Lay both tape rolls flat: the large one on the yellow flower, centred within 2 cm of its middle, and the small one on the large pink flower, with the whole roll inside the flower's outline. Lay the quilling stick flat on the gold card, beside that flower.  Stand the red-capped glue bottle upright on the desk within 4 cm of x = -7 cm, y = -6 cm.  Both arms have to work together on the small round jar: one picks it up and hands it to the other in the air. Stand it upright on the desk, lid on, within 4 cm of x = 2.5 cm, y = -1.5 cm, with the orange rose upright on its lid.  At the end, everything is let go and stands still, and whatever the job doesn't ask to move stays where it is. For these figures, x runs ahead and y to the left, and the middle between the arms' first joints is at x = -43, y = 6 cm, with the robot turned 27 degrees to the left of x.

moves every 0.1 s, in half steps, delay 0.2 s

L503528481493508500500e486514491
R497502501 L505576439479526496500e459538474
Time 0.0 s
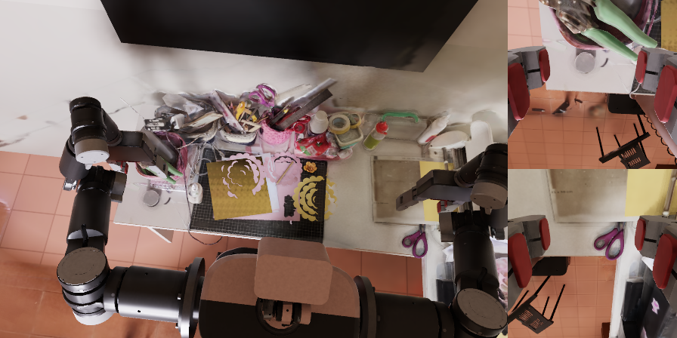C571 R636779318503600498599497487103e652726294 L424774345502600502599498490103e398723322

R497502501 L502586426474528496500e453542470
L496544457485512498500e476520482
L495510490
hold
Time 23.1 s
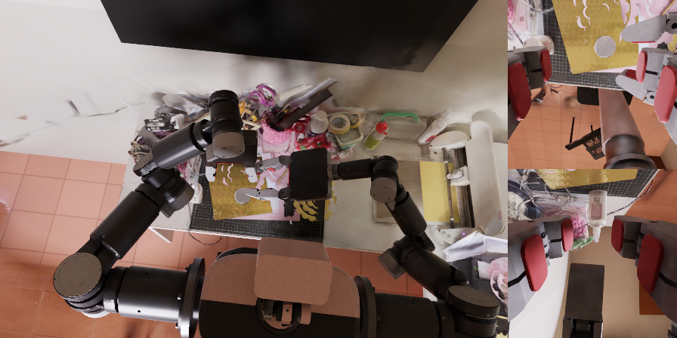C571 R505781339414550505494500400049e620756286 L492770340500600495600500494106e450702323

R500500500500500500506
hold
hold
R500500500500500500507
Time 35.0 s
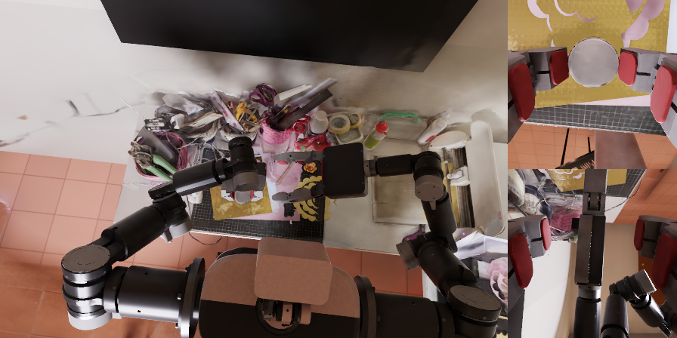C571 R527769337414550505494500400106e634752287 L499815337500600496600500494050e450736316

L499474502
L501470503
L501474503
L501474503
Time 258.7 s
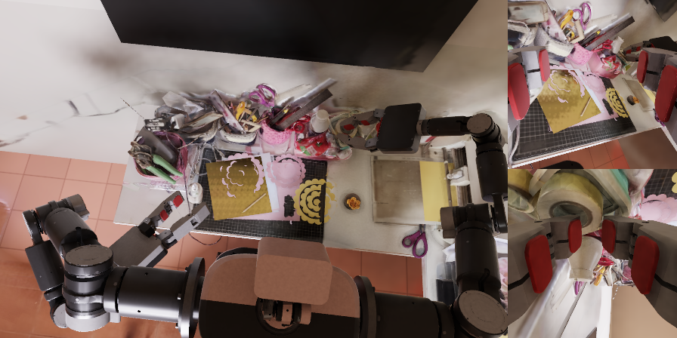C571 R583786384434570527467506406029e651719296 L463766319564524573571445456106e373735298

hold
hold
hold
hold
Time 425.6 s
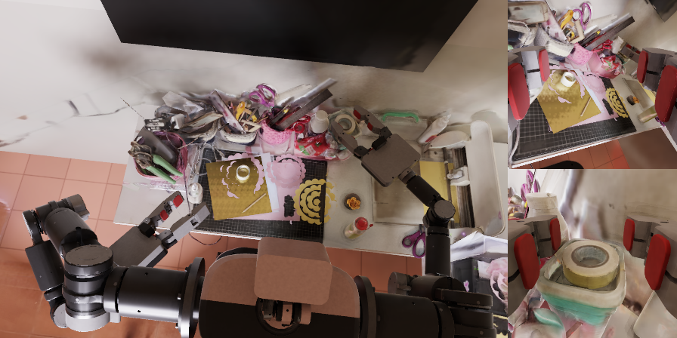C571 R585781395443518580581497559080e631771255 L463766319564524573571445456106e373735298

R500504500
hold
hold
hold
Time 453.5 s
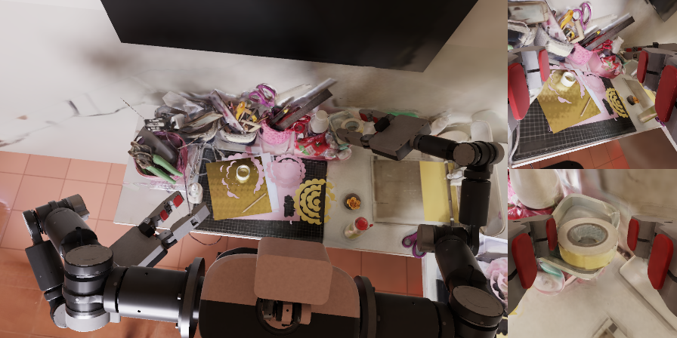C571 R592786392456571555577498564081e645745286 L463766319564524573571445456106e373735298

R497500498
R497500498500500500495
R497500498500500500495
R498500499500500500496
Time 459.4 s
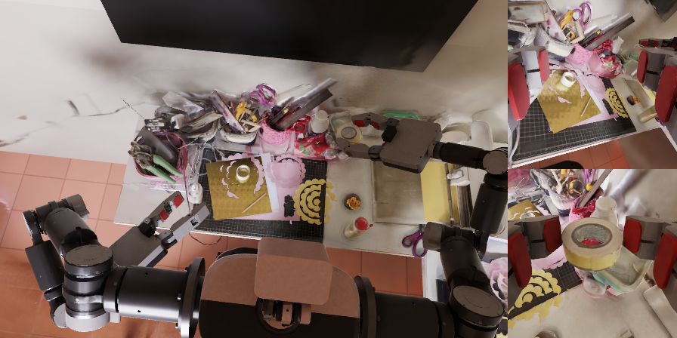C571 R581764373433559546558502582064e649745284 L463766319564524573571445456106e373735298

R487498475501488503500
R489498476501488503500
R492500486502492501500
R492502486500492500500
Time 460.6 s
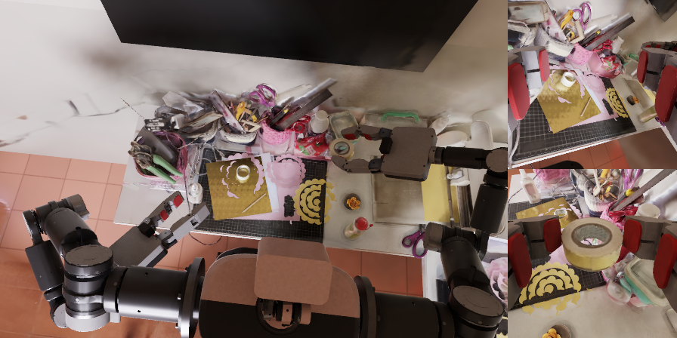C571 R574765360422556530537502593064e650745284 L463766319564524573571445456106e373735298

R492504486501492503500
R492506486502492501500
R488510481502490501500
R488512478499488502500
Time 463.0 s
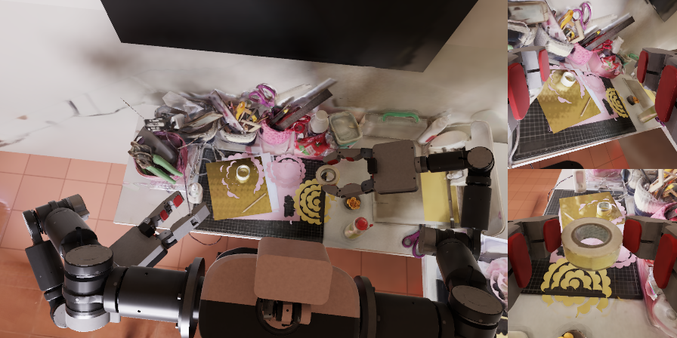C571 R565778343415552506509502600064e647748283 L463766319564524573571445456106e373735298

R498504496500498500500
R499504497
R499504497500498500500
R499504497
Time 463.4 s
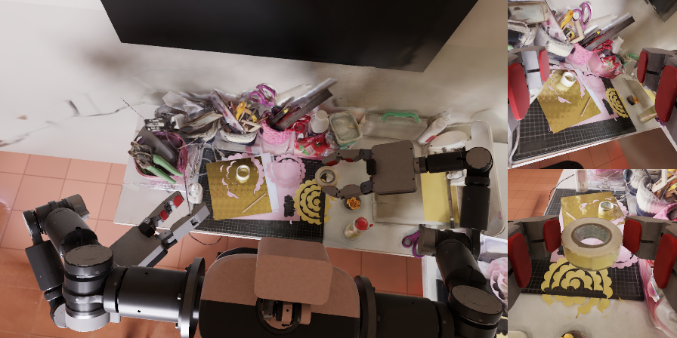C571 R565779342415552506508501600064e647748283 L463766319564524573571445456106e373735298

R498504496500498500500
R498504496
R499502497499498502500
R499502497
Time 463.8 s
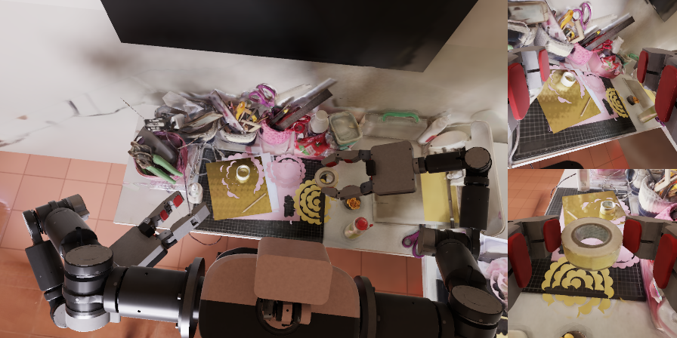C571 R565780342415552505506502600064e647748283 L463766319564524573571445456106e373735298

R499504497
R497504498500498500500
R497504498
hold
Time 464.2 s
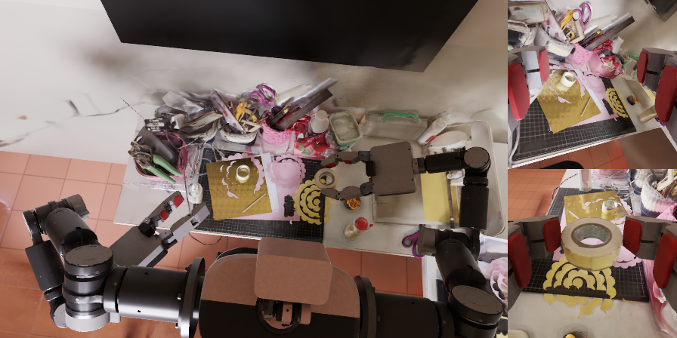C571 R564781341415552503505502600064e647748283 L463766319564524573571445456106e373735298

hold
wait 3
R500512496500496500500
R498524492500494500500
R498528492500494500500
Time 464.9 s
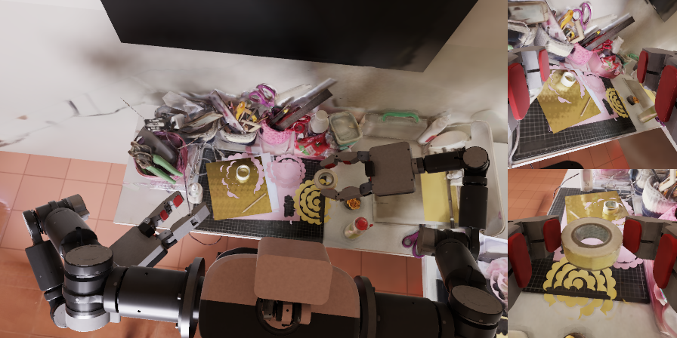C571 R564782340414552502503502600064e646748283 L463766319564524573571445456106e373735298

R499518494
R499518494500496500500
R497524493
R497526493499496502500
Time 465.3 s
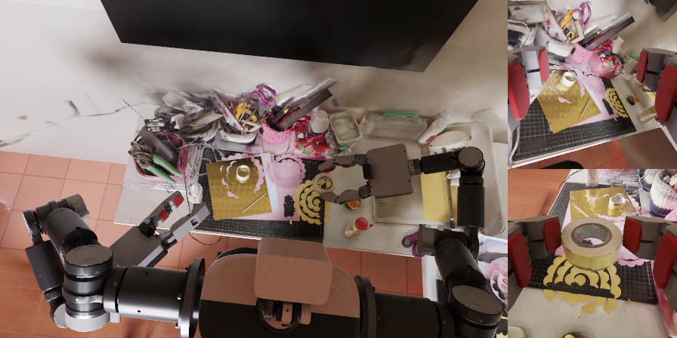C571 R564786339414552499499501600064e646748284 L463766319564524573571445456106e373735298

R498528492499494502500
R499518494
R499518494500496500500
R499524494500494500500
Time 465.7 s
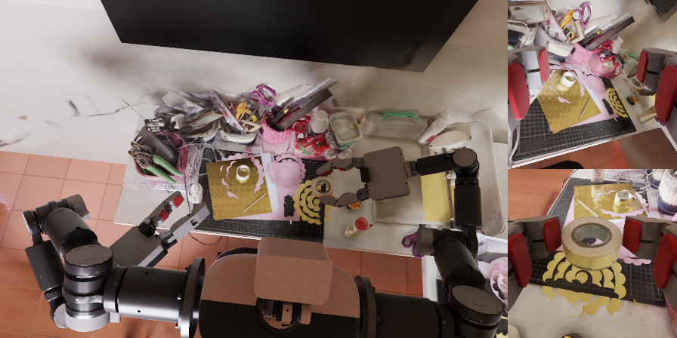C571 R564792338414551496497502600064e646747285 L463766319564524573571445456106e373735298

R498526492499494502500
R498526492499494502500
R500516496
R499516497
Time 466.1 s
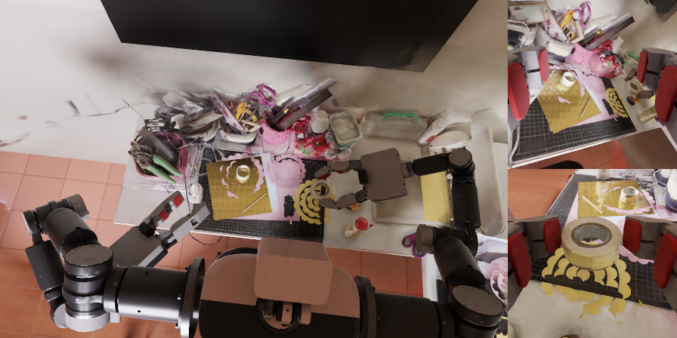C571 R563797336414550492492502600064e645746286 L463766319564524573571445456106e373735298

R499526497
R499528494
R499518497
R499516497
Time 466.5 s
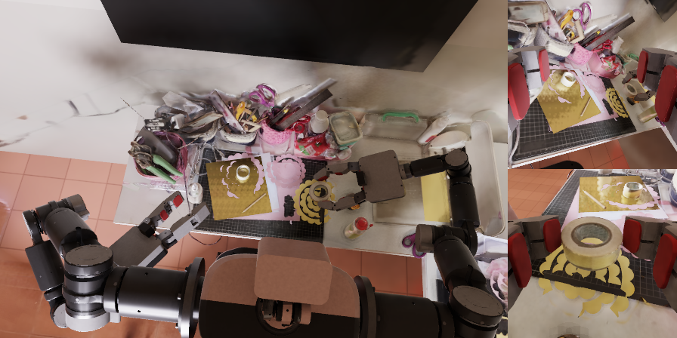C571 R563801336414550492492502600064e645746286 L463766319564524573571445456106e373735298

R499518497
R501520498
R501518498
R499512497
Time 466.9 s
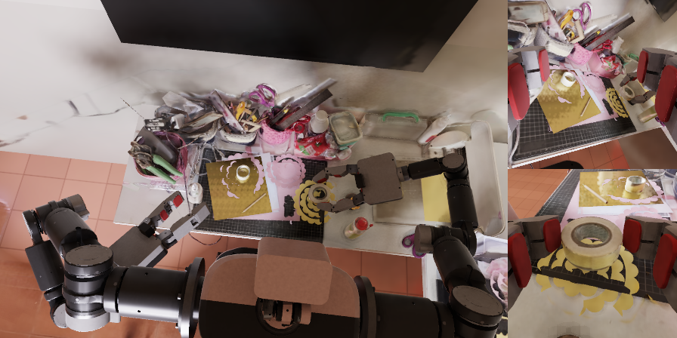C571 R563805335414550492492502600064e644746286 L463766319564524573571445456106e373735298

R499512497
R500514500
R500512500
R500510500
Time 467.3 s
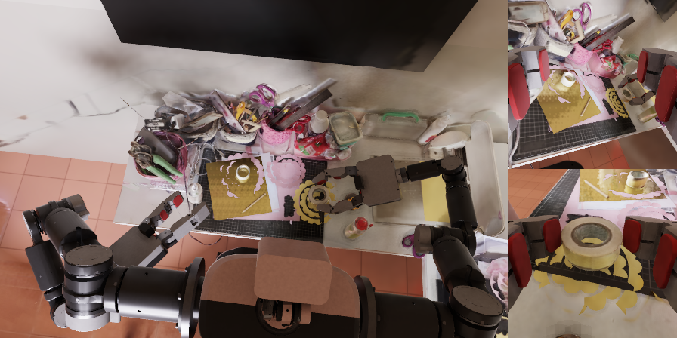C571 R563808335414550492492502600064e644746286 L463766319564524573571445456106e373735298

R500508500
R500506500
R501508498
R501508498
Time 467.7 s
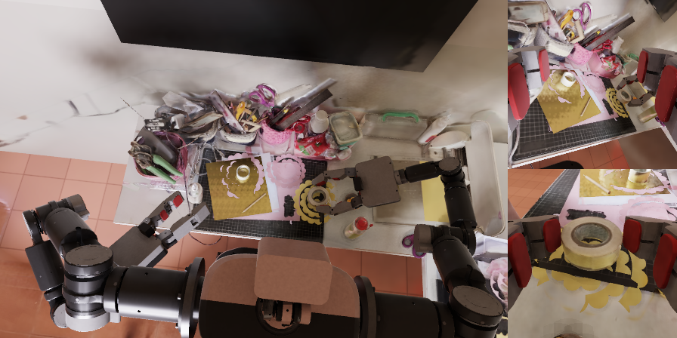C571 R563810335414551492492502600064e644746287 L463766319564524573571445456106e373735298

R500508500
R500506500
R500506500
R500506500
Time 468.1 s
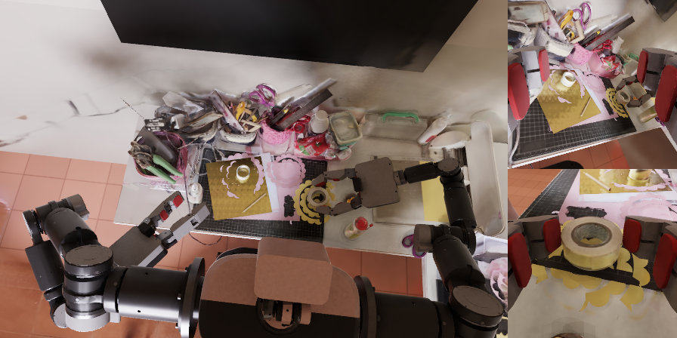C571 R563811335414551492492502600064e644746287 L463766319564524573571445456106e373735298

R500504500
R500504500
R500504500
R500504500
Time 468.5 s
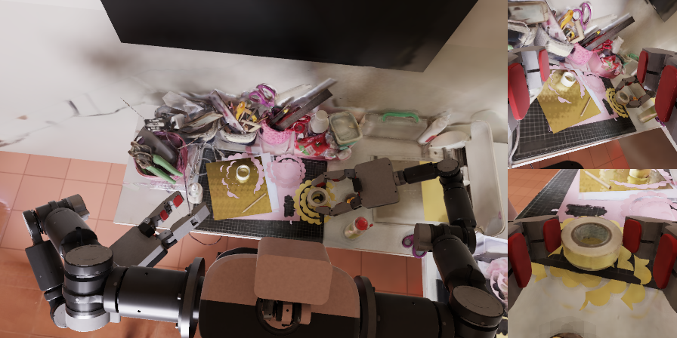C571 R563813335414551492492502600064e644745287 L463766319564524573571445456106e373735298

R498504499
R500506500
R500506500
R500504500
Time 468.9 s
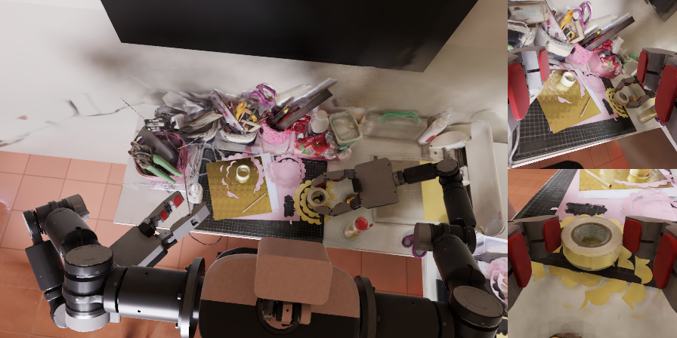C571 R563814335414551492492502600064e643745288 L463766319564524573571445456106e373735298

R500504500
hold
hold
hold
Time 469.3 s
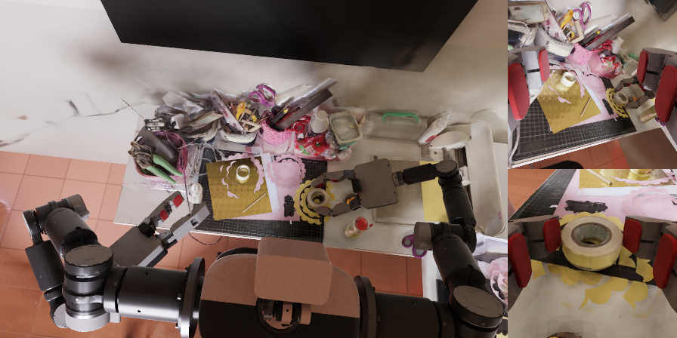C571 R563815335414551491491502600064e643744288 L463766319564524573571445456106e373735298

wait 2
R500504500
R500506500
R500502500500498500509
R500500500500498500509
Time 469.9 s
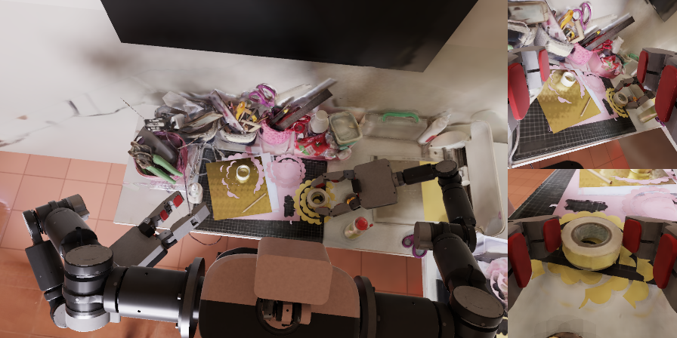C571 R563815335414551491491502600064e643744289 L463766319564524573571445456106e373735298

Re499504497
Re500510493
R501502498500500500505e497510493
Re496506495
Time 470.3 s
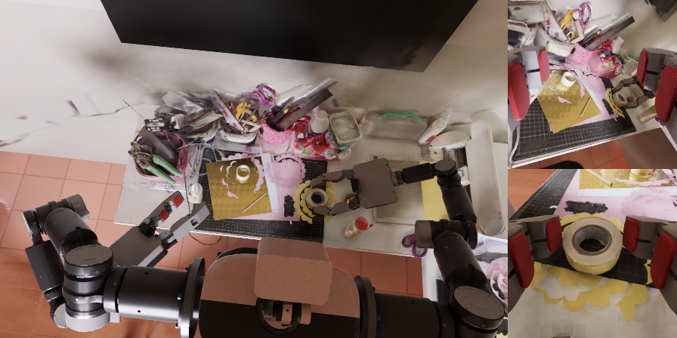C571 R563815335414550491490502600068e643742290 L463766319564524573571445456106e373735298

hold
hold
hold
R500500500500500500512
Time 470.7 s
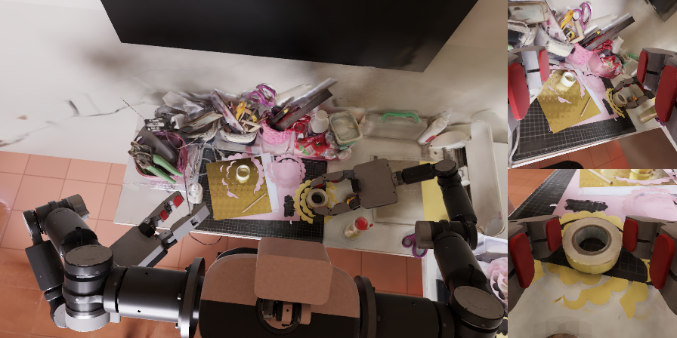C571 R563815335414550491491502600069e643742290 L463766319564524573571445456106e373735298

R500500500500500500512
hold
hold
hold
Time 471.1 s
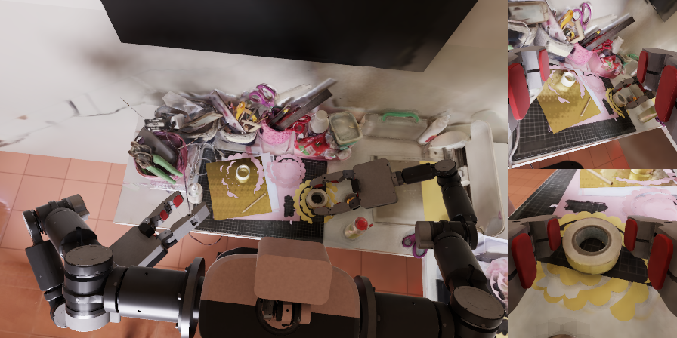C571 R563815335414550491491502600079e643742290 L463766319564524573571445456106e373735298

hold
hold
hold
hold
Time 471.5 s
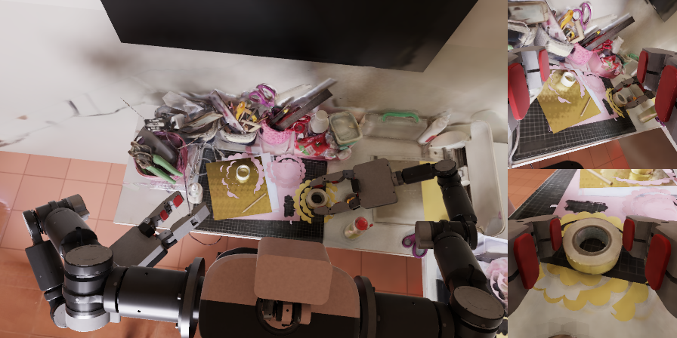C571 R563815335414550491491502600078e643742290 L463766319564524573571445456106e373735298

hold
hold
hold
hold
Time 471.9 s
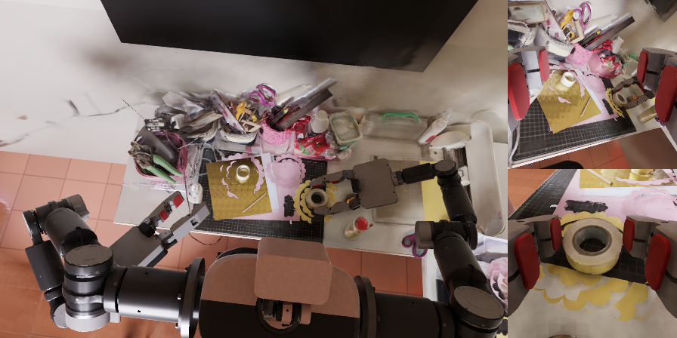C571 R563815335414550491491502600079e643742290 L463766319564524573571445456106e373735298

hold
hold
hold
hold
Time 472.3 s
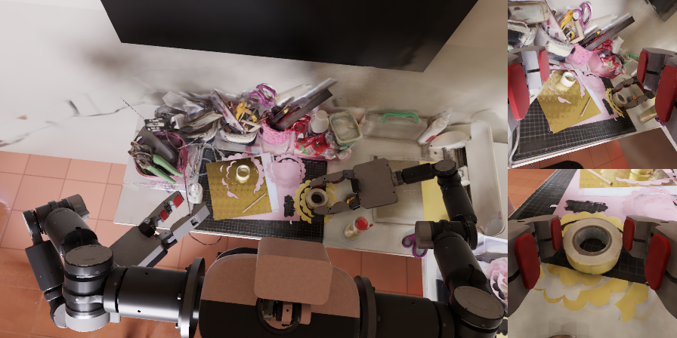C571 R563815335414550491491502600078e643742290 L463766319564524573571445456106e373735298

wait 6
R500500500500500500511
R500498500500500500511
R500486500500500500506
R500476500
R500474500
R500478500
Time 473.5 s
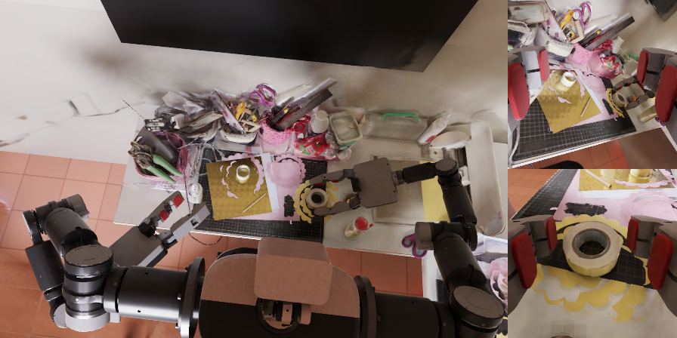C571 R563812335414550491491502600090e644743289 L463766319564524573571445456106e373735298

R502478501
R501474503500500500506
R501472503
R501474503
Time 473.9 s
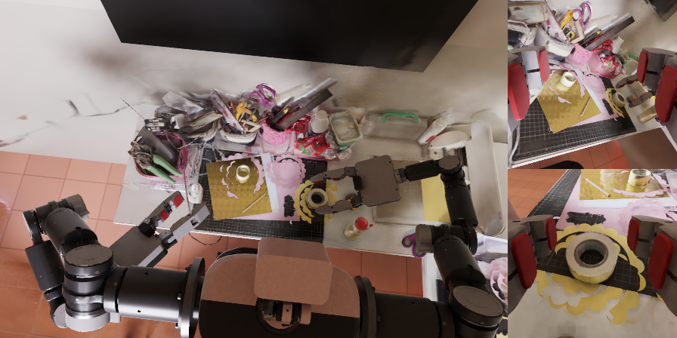C571 R563807335414550491491502600093e645745287 L463766319564524573571445456106e373735298

R501474503501502498500
R501474506499504497500e495514490
R501474506e494510494
R500470507501504498500
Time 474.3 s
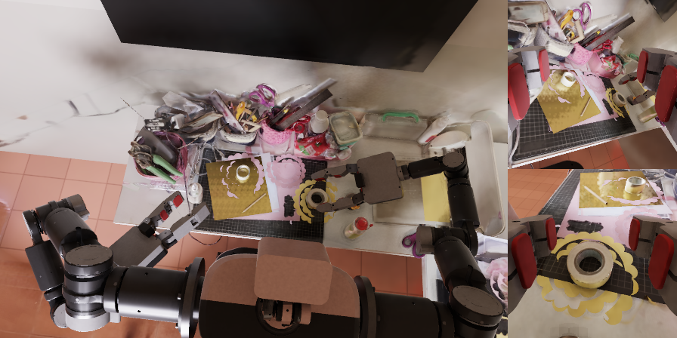C571 R563802336415551492492503600094e645746286 L463766319564524573571445456106e373735298

R501472506
R501480503501502498500
R501478506499504497500
R503474507
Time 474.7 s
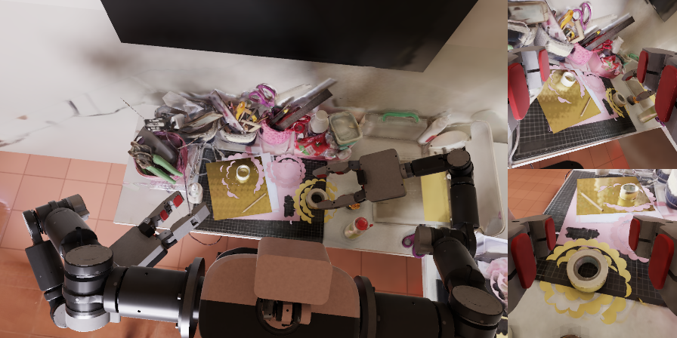C571 R563796337415552494494502600093e645747285 L463766319564524573571445456106e373735298

R503474507501504498500
R502474508
R501474506501504498500
R503472507500504496500
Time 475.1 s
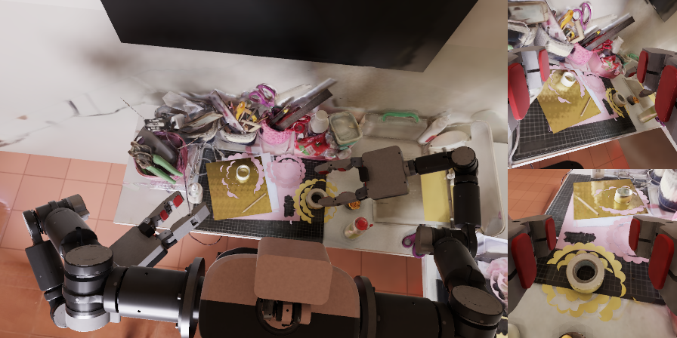C571 R563791338415553496497502600093e645747285 L463766319564524573571445456106e373735298

R502482504
R501480506501502498500
R501476506500504500500
R503474507501504498500
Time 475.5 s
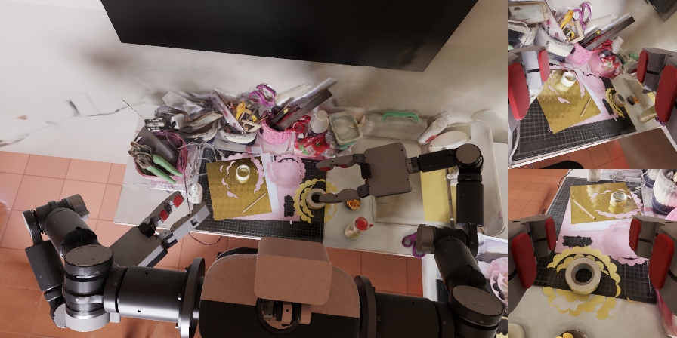C571 R564786339416555498500503600093e645746285 L463766319564524573571445456106e373735298

R503472507501504498500
R500484504
R499496502
hold
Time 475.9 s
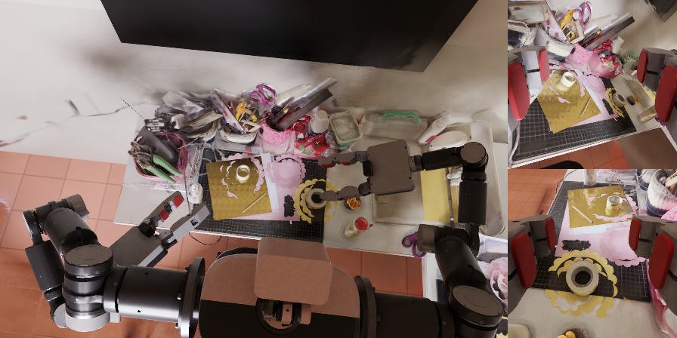C571 R564781341417555501502502600093e646746286 L463766319564524573571445456106e373735298

hold
hold
hold
hold
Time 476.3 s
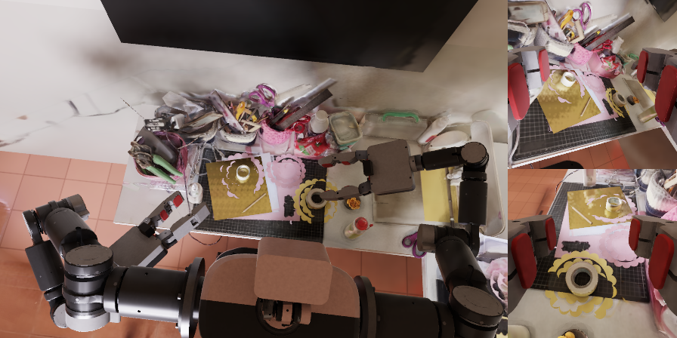C571 R564781341417555501502502600093e646746286 L463766319564524573571445456106e373735298

hold
hold
hold
hold
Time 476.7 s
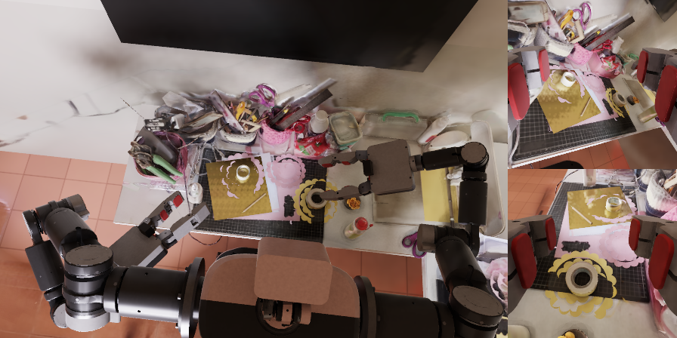C571 R564781341417555501502502600093e646746286 L463766319564524573571445456106e373735298

hold
hold
hold
hold
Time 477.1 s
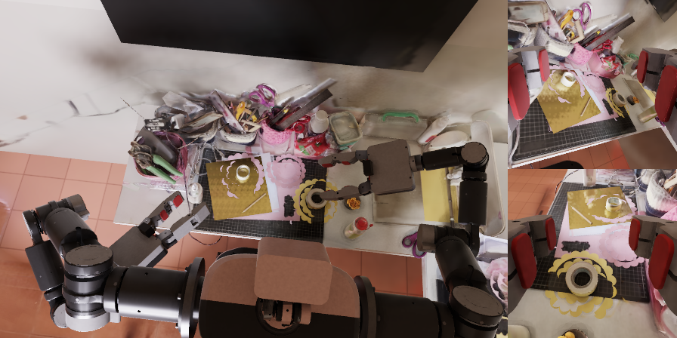C571 R564781341417555501502502600093e646746286 L463766319564524573571445456106e373735298

done
